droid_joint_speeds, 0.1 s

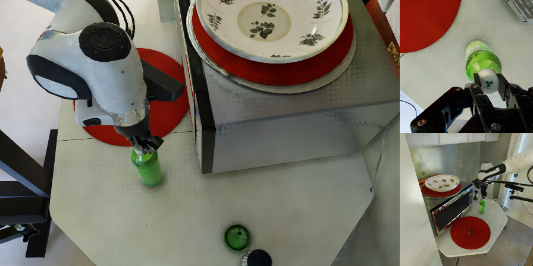R joints -12 31 -7 -90 4 120 107, 656 -215 207, -1 0 -100, 78 -62 0, 29. Camera 778 -551 917, 2 45 -89, 100 -5 0

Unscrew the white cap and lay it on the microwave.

[0.05, -0.18, 0.00, -0.09, -0.02, -0.09, 0.05, 1.00]
